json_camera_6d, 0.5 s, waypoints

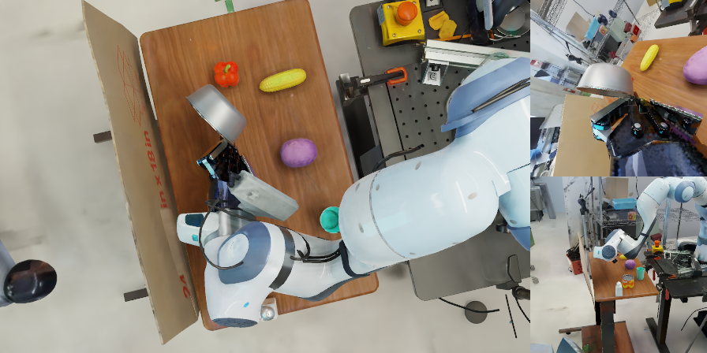R -68 -71 1079, -6 -85 52, 64 37 68, 6. Camera 1156, 0 -7 -100
{"arm": {"position": [-0.068, -0.071, 1.079], "rotation": [0.767, -0.377, -0.519, 0.638, 0.370, 0.676], "gripper": 0.006}}

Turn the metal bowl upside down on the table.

{"arm": {"position": [-0.038, -0.064, 1.097], "rotation": [-0.087, -0.422, -0.902, 0.983, 0.112, -0.147], "gripper": 0.000}}
